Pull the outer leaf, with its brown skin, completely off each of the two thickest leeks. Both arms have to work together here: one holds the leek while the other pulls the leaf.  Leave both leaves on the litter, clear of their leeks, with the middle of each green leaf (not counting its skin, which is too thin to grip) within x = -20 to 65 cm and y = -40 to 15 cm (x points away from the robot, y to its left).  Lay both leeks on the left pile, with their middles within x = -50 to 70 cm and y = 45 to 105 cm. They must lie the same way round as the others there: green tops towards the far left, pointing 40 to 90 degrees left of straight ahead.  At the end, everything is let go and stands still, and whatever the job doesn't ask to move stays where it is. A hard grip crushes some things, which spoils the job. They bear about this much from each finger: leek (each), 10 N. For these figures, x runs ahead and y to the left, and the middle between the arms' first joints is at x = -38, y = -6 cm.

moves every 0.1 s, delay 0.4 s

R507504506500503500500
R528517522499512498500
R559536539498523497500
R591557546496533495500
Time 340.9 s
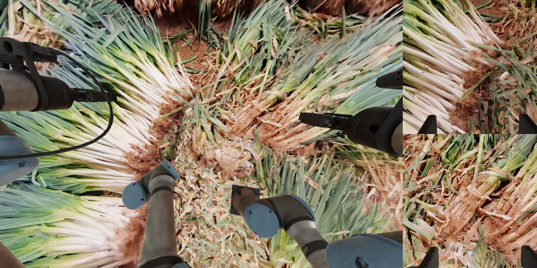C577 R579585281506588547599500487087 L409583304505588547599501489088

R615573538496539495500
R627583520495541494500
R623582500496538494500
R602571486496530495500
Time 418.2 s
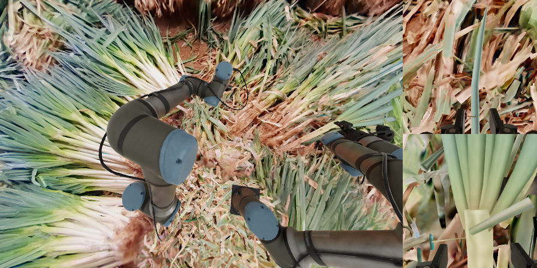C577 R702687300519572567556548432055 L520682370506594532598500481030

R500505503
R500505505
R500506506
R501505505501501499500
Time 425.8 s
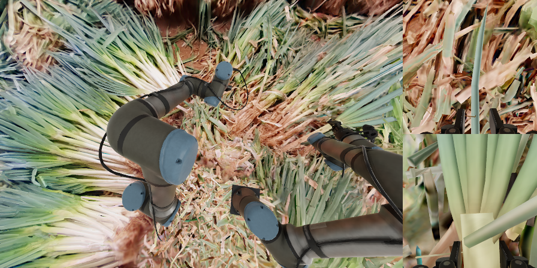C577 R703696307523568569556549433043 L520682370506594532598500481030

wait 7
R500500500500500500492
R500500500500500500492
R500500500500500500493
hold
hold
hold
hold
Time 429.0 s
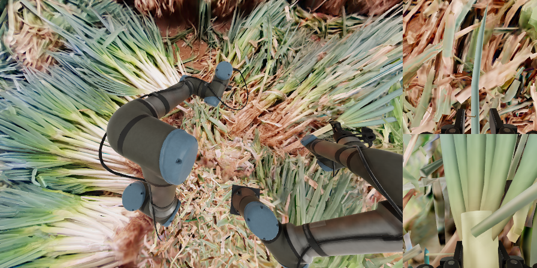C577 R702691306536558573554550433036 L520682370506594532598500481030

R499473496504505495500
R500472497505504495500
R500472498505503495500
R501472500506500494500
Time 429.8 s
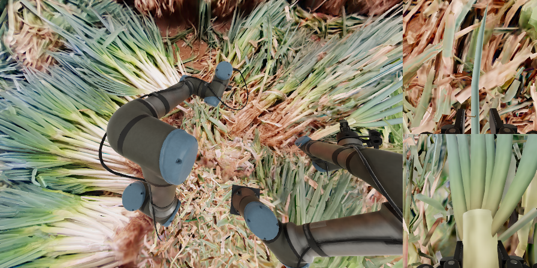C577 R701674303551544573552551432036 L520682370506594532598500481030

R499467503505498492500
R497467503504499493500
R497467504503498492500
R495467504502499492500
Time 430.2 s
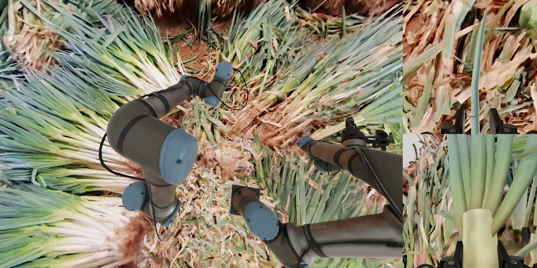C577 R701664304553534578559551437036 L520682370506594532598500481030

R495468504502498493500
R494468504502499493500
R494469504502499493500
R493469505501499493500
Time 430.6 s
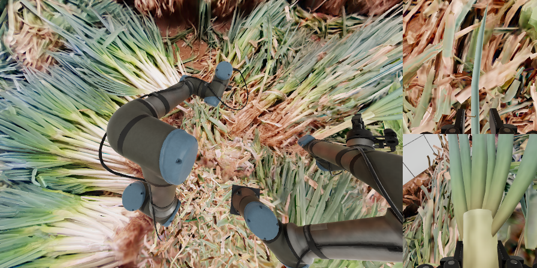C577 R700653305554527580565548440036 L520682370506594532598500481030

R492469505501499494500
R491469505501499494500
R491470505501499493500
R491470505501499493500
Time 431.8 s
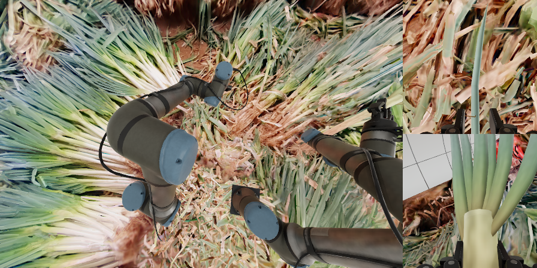C577 R690623312555510583576535445036 L520682370506594532598500481030

R486468508505498494500
R486469508505498494500
R485469509505498493500
R485469509505498493500
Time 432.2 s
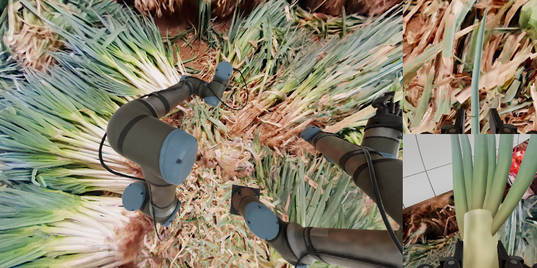C577 R686613314553502584580531449036 L520682370506594532598500481030

R485469509505498493500
R485470509506498494500
R485470509506498494500
R485470509506498494500
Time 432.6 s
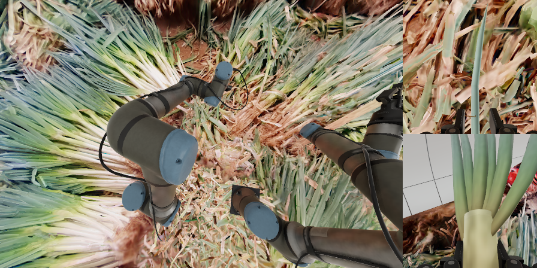C577 R680603318551493586584528453036 L520682370506594532598500481030

R486471508505498494500
R488476507504499495500
R490480505503499495500
R494487503502500497500
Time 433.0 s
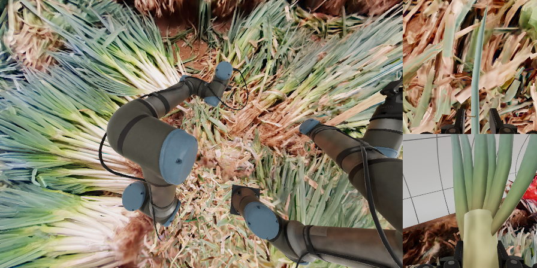C577 R675594321548484586587525457036 L520682370506594532598500481030

R498492500
R499496499
R500497499
R500497499
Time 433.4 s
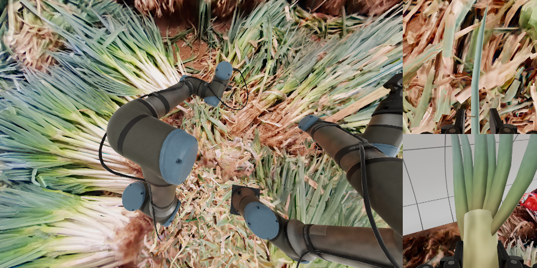C577 R671587323545478586589521459036 L520682370506594532598500481030

R500497499
R500497499
R500498499
hold
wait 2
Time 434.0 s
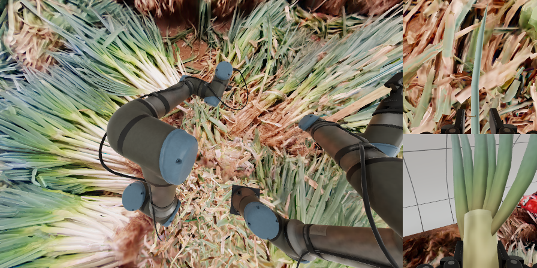C577 R671587323545477586589521459036 L520682370506594532598500481030

hold
R494499503500499500500 L495497501500499500511
R489499505500498500500 L490494501500498500511
R484499507 L486491501500498499511
R484500507500497500500 L485491501500498499500
R488500505 L489494502
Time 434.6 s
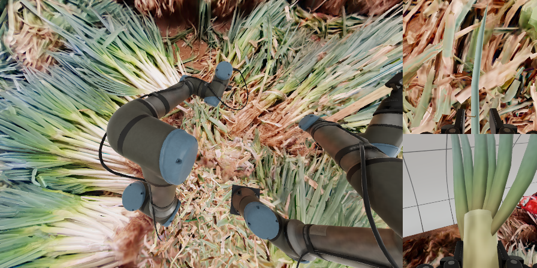C577 R671586323545477586589521459036 L520682370506594532598500481031

R488500505 L489494502500498500500
R487500506500498501500 L488494501500498499500
R484500507 L486491501500497499500
R484500507500497500500 L486491502
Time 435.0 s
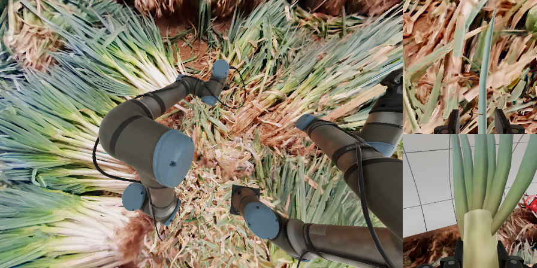C577 R666586326542477588590521462036 L515679370506594533599499483042

R483500507 L486491502500498500500
R484500507499497500500 L485492501500498499500
R484500507 L486492501500497499500
R486500507500497500500 L487493501
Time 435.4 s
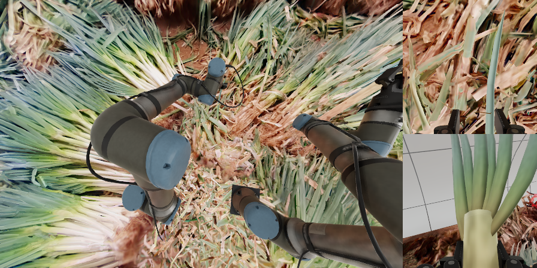C577 R661586328541477588591522464036 L511677371506594533599498486042

R485500507 L487492501500498500500
R485500506500497500500 L486492501500498499500
R484502507 L486491501
R484500507499497500500 L486492502500498499500
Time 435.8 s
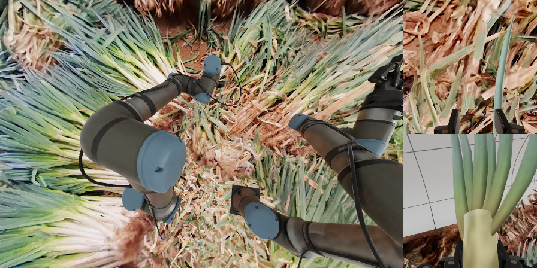C577 R655585330538477590592522467036 L506674371506594533599497488042

R484501507 L486492502500498499500
R484500507500497500500 L485492501500497499500
R484500507 L485492501
R484499507500497500500 L486492501500497500500
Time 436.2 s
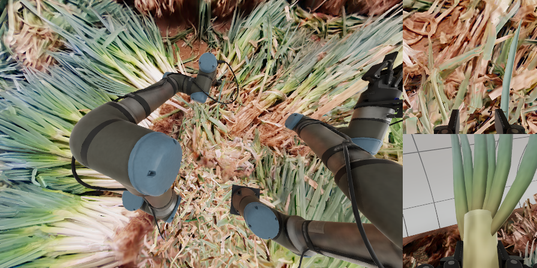C577 R650585332535477591593522469036 L502671371507594533599496490042

R489500505 L490495501
R489501504 L490494500499498499500
R487501505500499500500 L488494501500498499500
R483500506500498500500 L486492501
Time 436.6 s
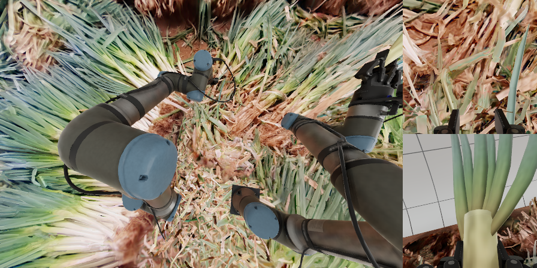C577 R644584335532477592594522473036 L496668372506594533600496494042

R484500507500497500500 L486492501500498500500
R484500506 L485491501500498499500
R484500507500497500500 L485492501500497499500
R484500506 L486492501
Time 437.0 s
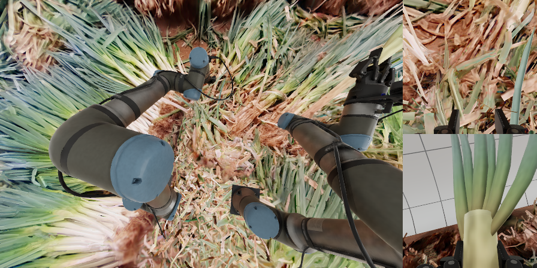C577 R640584337531477592594522474036 L493666372506594533600495496042

R484500506500497500500 L486492501500498499500
R488501505 L490495500
R489500504 L490495500500498499500
R487500505500498500500 L489494500500498500500
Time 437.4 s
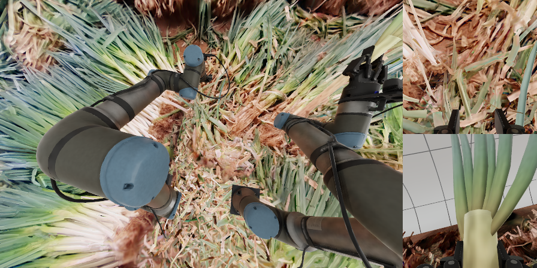C577 R634584339528477593595522477036 L488663373506594534600494499042

R484500506 L485492501500497500500
R484500506500497500500 L485492501499497499500
R483500506 L485492501
R484500506500497500500 L485492500500498499500
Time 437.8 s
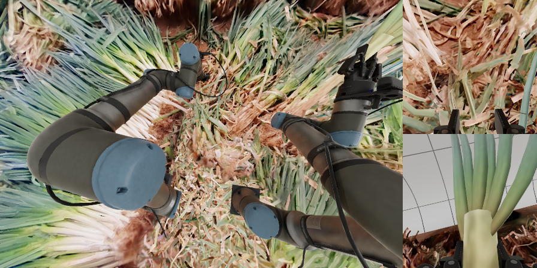C577 R630584340526477594595522479036 L484660373507594534600493501042

R483500506 L486492500500498500500
R484500506499497500500 L486492500500497499500
R488501505 L490494501
R489501504499498500500 L490494501
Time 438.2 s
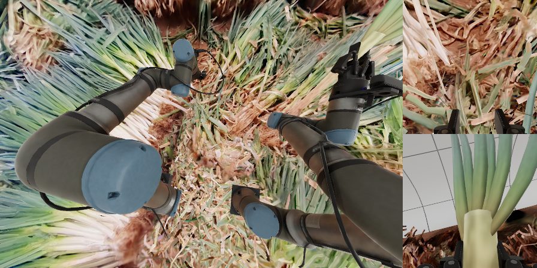C577 R624583343523477594596523482036 L479657373506594533600492504042

R487501504500498500500 L489494500500499500500
R484500505 L485492500500498499500
R484500506500498500500 L485492500500497499500
R483500506500497500500 L485493500
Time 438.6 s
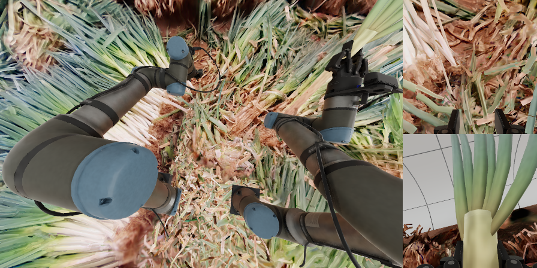C577 R620583344521477595596523484036 L475655373506594534599491506042

R483500506500497500500 L486493500500498500500
R483500505500497500500 L485493500500498499500
R484500505 L486492500500497499500
R489500503 L490495500
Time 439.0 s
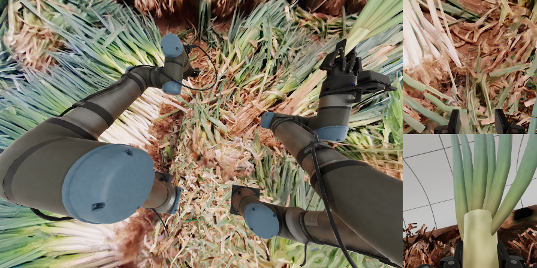C577 R614583346518477596597523487036 L470652373506594534599490509042

R489500504500498500500 L490495500
R487500504 L488494500500498499500
R483500505500497500500 L485492499
R483501505499497501500 L486493499500497499500
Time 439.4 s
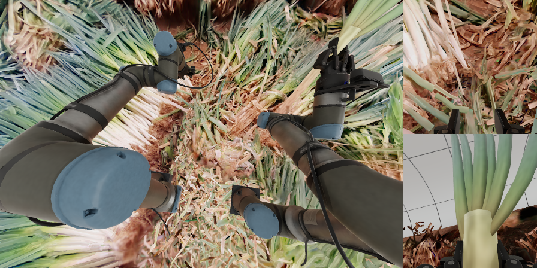C577 R608583348516477596597523490036 L465649373506594534599489511042

R484500505500497500500 L485493499
R483501505500497500500 L485493500500498499500
R483500505500498500500 L485492500500498499500
R483501506499498500500 L486493500
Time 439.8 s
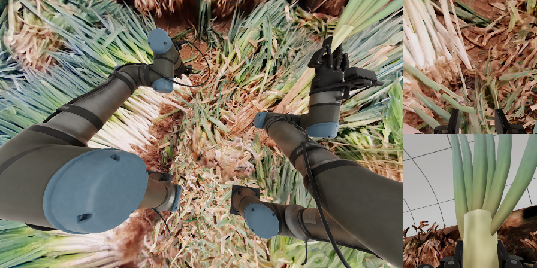C577 R604582349513477596597523492036 L461647373506594534598488513042

R488501504 L490495499
R489501503500498500500 L490495499500498500500
R487500503500498500500 L489495499
R483500504500497500500 L485493499500497499500
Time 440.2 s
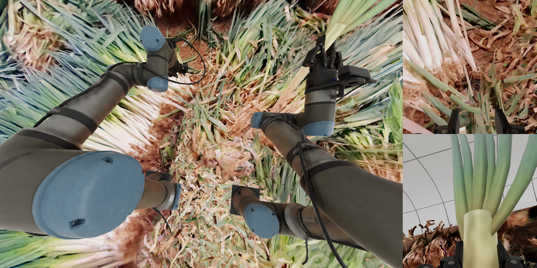C577 R598582351510477597597523495036 L456644373506594535598487516042

R483501505499497500500 L485493499
R484501504499497500500 L485493499500498499500
R482500504500497500500 L485493499500498499500
R482500504500497500500 L485493499
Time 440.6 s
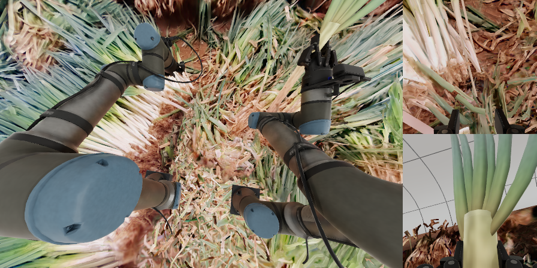C577 R593582352508477597597523498036 L452642373506594535598487518042

R483500504 L485493498500498499500
R489502504499498500500 L490496499
R488500503 L490495499500498500500
R487500503500497500500 L489495499500498500500
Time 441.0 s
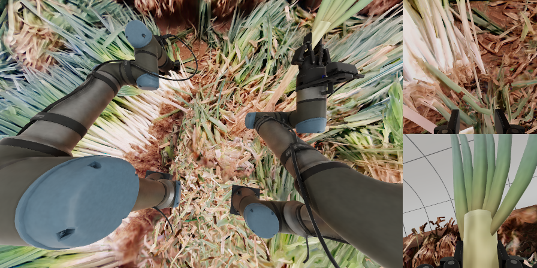C577 R587581353504477597597523502036 L447639373506593535597486521042

R483500503 L485492499501497499500
R483501503500497501500 L485493499
R482501504499497501500 L485493498
R483501504499497500500 L485493498500498500500
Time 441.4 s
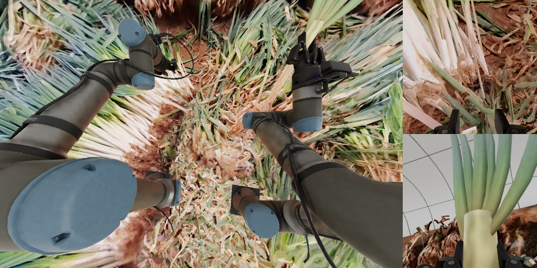C577 R583581355502477597597524504036 L443638372506593535596485522042

R483500504500497500500 L485493498
R483500503500497500500 L486494498500497499500
R488500502 L489496499
R487502502499498500500 L490495498
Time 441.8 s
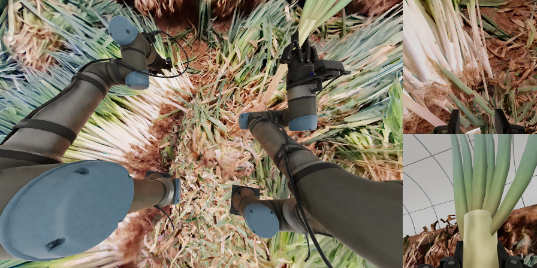C577 R577581356499478597597525507036 L437635372506593536596484524042

R486501502500498500500 L488495498500499500500
R483501503500497500500 L485493497501498499500
R483500503500497500500 L485494498
R483501503499497500500 L486494498501498499500
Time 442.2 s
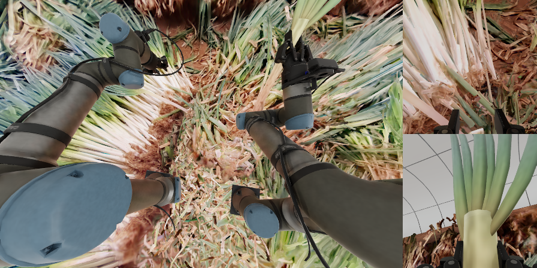C577 R572581357496477597596525510036 L433633371506593537595484527042

R482501503499497500500 L486494498
R483500503500497500500 L485493498500498500500
R483500503500497500500 L485494497500498499500
R488501502 L489495498
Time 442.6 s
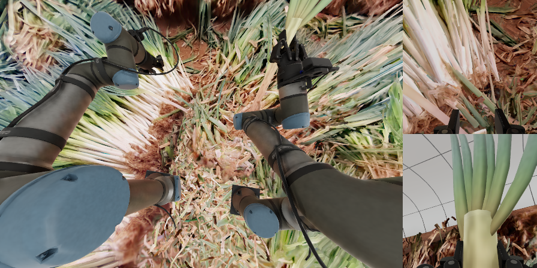C577 R566580357492477597596525513036 L428631370506593538594482528042

R487502502499498500500 L490495498
R486501502499498500500 L489496497500499500500
R482501502499497500500 L485494497
R483500502500497500500 L485494497501498500500
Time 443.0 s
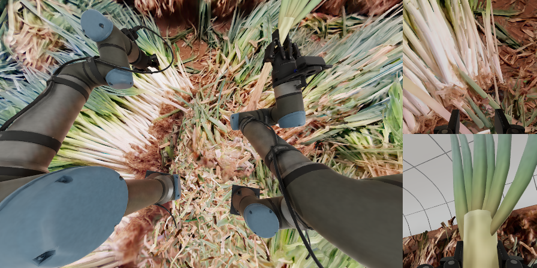C577 R560580358489477597595525516036 L423628370506592538593481531042

R483499502500497501500 L485494497
R483500502500497501500 L485493497501498499500
R482501502499497500500 L485494497
R482501502500497500500 L485494497501498499500
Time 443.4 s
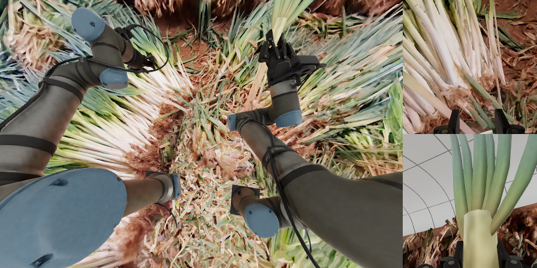C577 R555580359486478597595525519036 L419626369505592538593481532042

R487501502 L490496498
R488500502500498500500 L490495497
R487502502499497500500 L489495497500499500500
R482502503499497500500 L485494496500498499500
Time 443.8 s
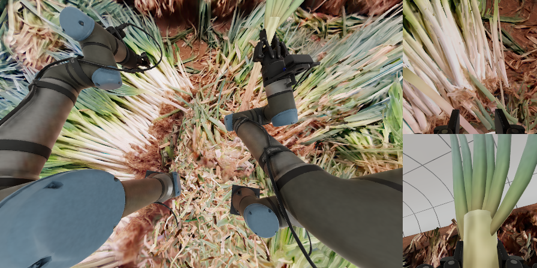C577 R549580359483478596594526522036 L414624368505592539592480533042

R482501502500497500500 L485494497
R482501503500497500500 L485494497501498499500
R483502502500497500500 L485493496
R482502502500497500500 L485494496
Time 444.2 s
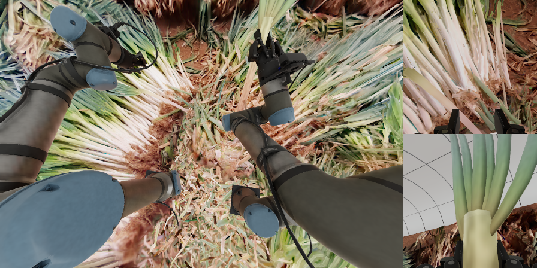C577 R545579360480478595593526525036 L410622366505592540592480535042

R482502502499497500500 L485494496501499500500
R488501502 L490496498
R487502502499498500500 L490496497
R486501502500498500500 L489496496500499499500
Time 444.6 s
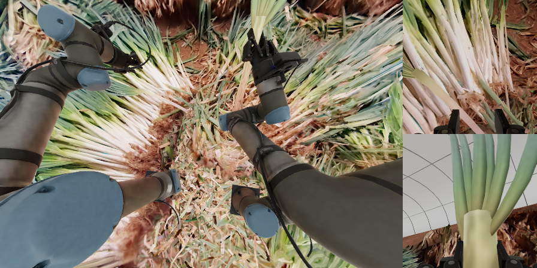C577 R538579360477477595592526529036 L405620365505591541591479536042

R482501502500497500500 L485495495501498499500
R483502502500497499500 L485495496
R482502502500497499500 L485495496
R482502503500497499500 L485495496501499500500
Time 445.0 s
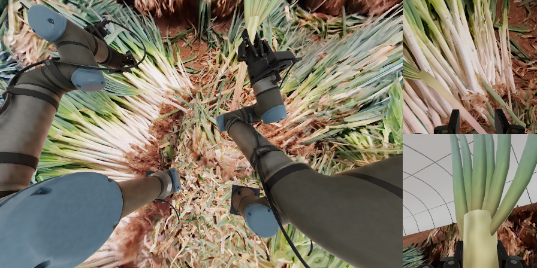C577 R534579361474478594591526531036 L400619364505591542590478537042

R482502503499497500500 L485493496
R482503503499497500500 L485494496501498499500
R487503502 L490496497
R487502502500498500500 L490496497
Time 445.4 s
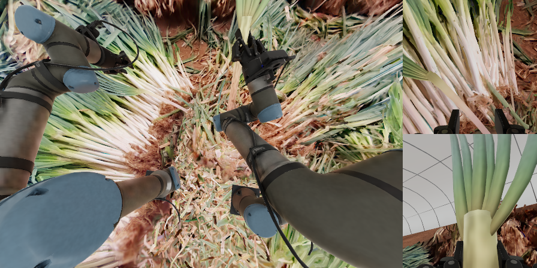C577 R528579361471477593590526534036 L395617362505590543590477538042

R486502502500497500500 L489495496501499500500
R482502503500497500500 L485494495
R482503503500497499500 L485494495501498500500
R482503503500497499500 L485495495
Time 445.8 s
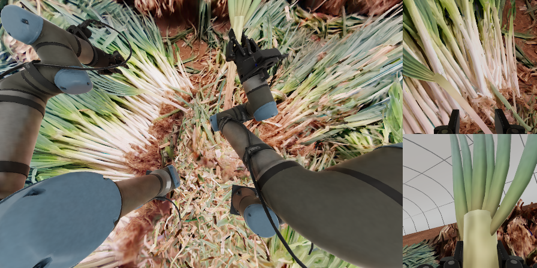C577 R523579362468478592589526537036 L391615361505590544589476539042

R483503503500497499500 L485494495501499500500
R482503502 L485495495501499499500
R482503503499497500500 L485495495
R487503502 L490497497
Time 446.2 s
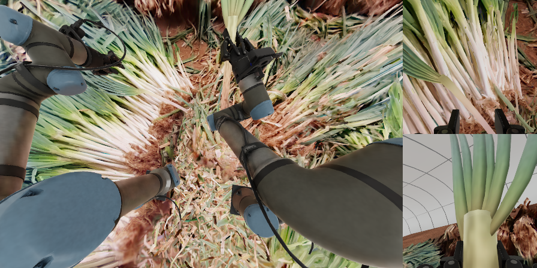C577 R517579363465477591588525540036 L386613359504589545588476541042

R488503503 L490496497501499500500
R487503503500498499500 L489495496
R483503504 L485495494501498500500
R482503503500497499500 L486496494
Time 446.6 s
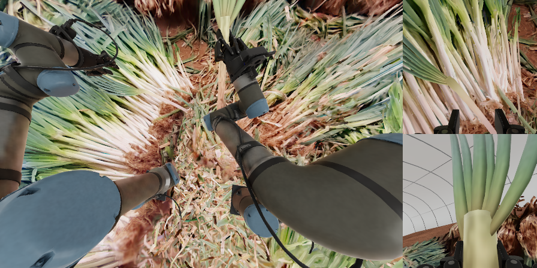C577 R511579363462478590586526543036 L381612358504589545587475541042

R482504503500497499500 L485495495501499500500
R482504504500497499500 L485494495502499500500
R482504504500497499500 L485494495
R482503503 L486495495501499499500
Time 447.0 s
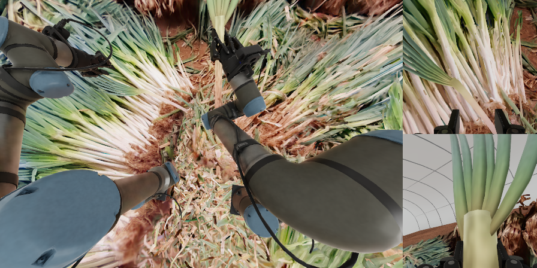C577 R506579364460478589586525545036 L377610356504589546587474543042

R488503502 L490497496
R487504503500498499500 L490496496
R487504504 L489496496501499500500
R482504505500497499500 L485495495
